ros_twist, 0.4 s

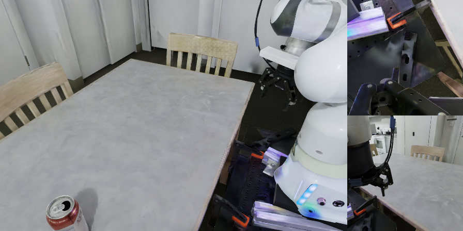R 120 -237 131, 15 21 -97, 85 -53 1, 88. Camera 144 493 558, 34 -73 -59, -90 -43 0

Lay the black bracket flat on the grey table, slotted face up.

twist: {linear: {x: -0.019, y: -0.013, z: -0.019}, angular: {x: 0.02, y: 0.01, z: -0.13}}
gripper: {position: 0.088}
